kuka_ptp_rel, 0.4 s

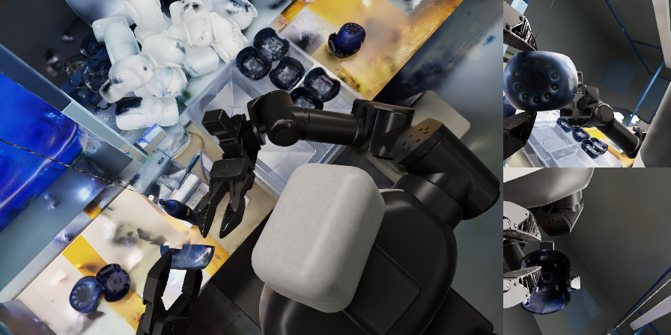R joints -15 -24 33 -112 -63 38 69, 219 93 388, -42 80 42, 66 59 -47, 35. L joints 48 20 34 -134 3 -53 -50, 235 162 380, 49 -87 -1, -41 -22 -88, 76. Camera 161 48 1112, 12 -13 -98, -74 -68 0

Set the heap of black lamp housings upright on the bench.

R: PTP_REL {A1 -1.41, A2 3.48, A3 2.44, A4 1.07, A5 -0.11, A6 0.90, A7 -0.53}
R: GRIP(33.9)
L: GRIP(64.3)
